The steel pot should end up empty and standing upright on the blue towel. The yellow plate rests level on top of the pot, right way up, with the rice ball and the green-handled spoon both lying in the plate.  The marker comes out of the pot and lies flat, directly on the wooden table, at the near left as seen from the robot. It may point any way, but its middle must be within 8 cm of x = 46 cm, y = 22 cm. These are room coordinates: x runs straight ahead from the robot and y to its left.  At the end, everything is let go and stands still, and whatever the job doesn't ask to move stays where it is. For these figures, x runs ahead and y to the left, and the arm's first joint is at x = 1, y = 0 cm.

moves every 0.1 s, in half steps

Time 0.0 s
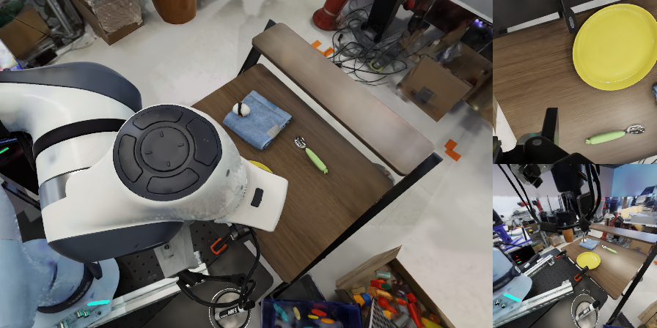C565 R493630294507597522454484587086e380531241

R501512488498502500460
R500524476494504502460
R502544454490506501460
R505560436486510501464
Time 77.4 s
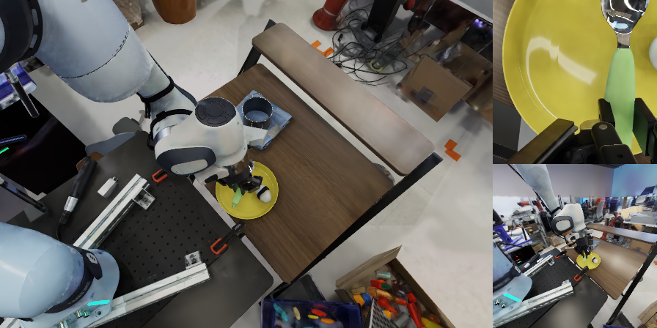C565 R493698324512599495595488471018e430540309

R504536500504508496490
R510532499502506494490
R516530497
R518528501
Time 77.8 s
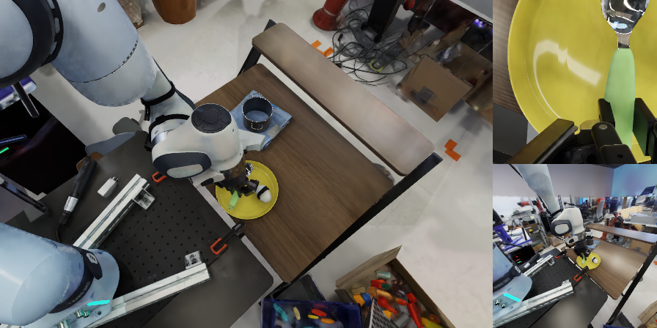C565 R492701323512599495594487467018e433542310

R520528504
R522526504
R524526506
R523526508
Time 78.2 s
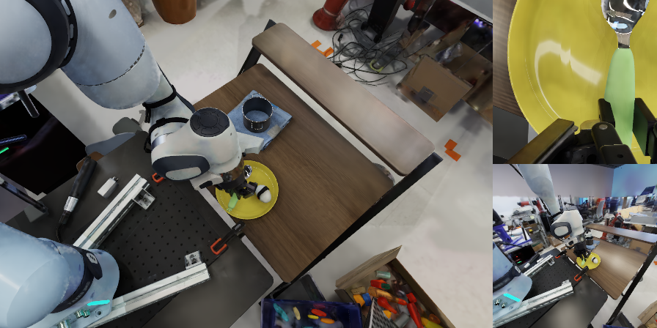C565 R491704323512599495593487467018e435543311

R525524508
R523524508
R523520508
R523516508
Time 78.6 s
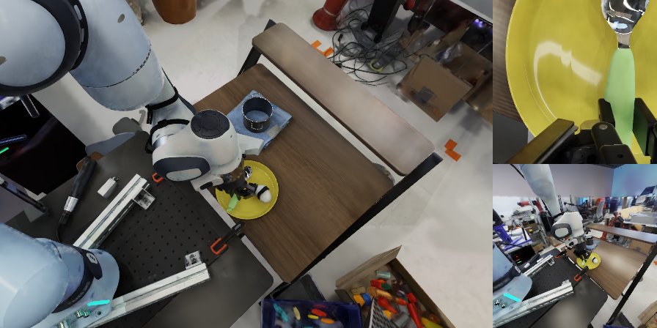C565 R491706323512599495593487467018e437545312

R523512508500498498516
R523512508500498498516
R523510508502498498516
R522510506500498498508
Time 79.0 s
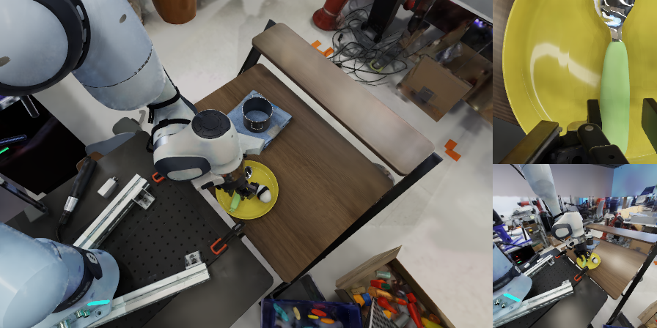C565 R492706323513599495593487467034e437545312

R518510503
R512510503
R506508500
R502504500
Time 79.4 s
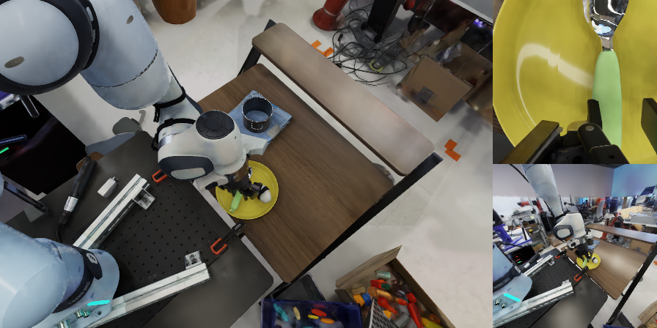C565 R494707324513599495594486467033e438547314

hold
R498496502
R498496502
R498496502
R498496502
R498496500
R498496500
R498496500
R498496500
R498496500
R498496500
R498496500
R498496500
R498496500
R498496500
R498498498
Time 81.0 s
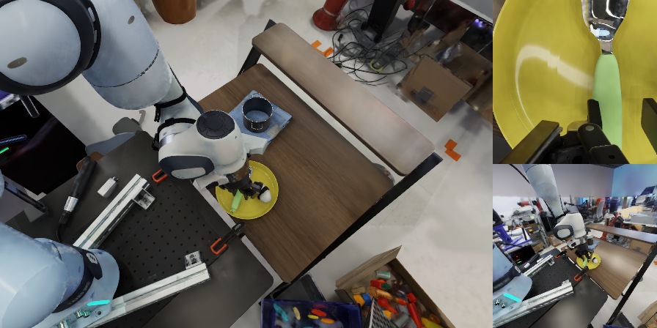C565 R494707324513599495594486468033e438547314

R496498498
R496498496
R498500498
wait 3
R500484500500502500500
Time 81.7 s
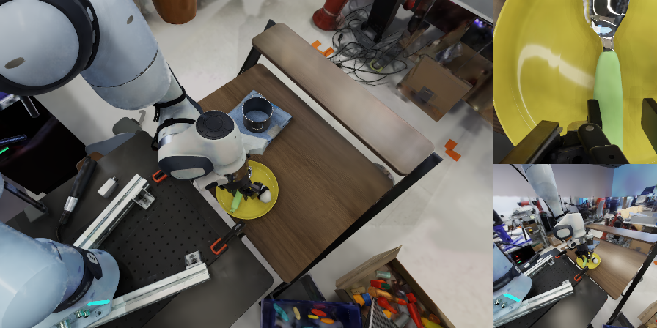C565 R494707324513599495594486468033e437546313

R500468500500504498500
R487444517496514494500
R469428534494522494500
R463442537496518496500
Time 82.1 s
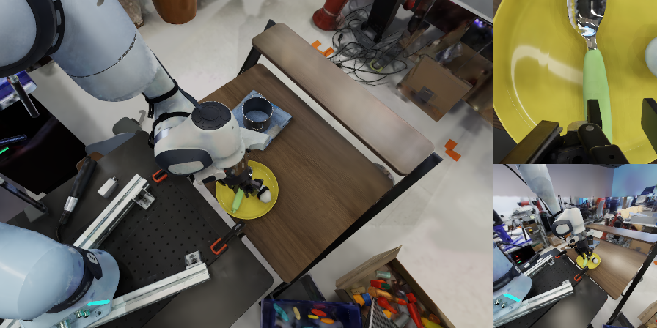C565 R494700325517598494591482462033e428544314

R450454552495522492500
R448468554493528491500
R456474549491528489500
R466482550489524487500
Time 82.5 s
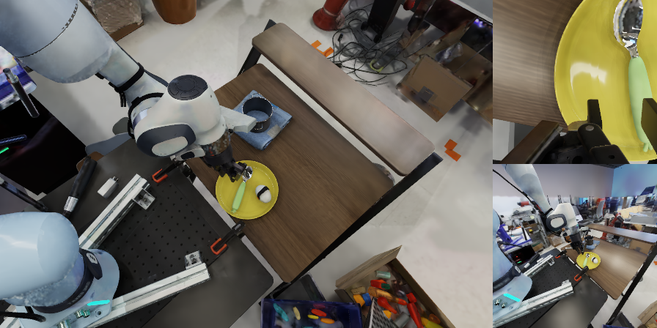C565 R485694334518598491585480451033e412542316

R479490540487520487500e388542544
R491496533487516487500e394552548
R506496533489514487500
R513496535491512487500
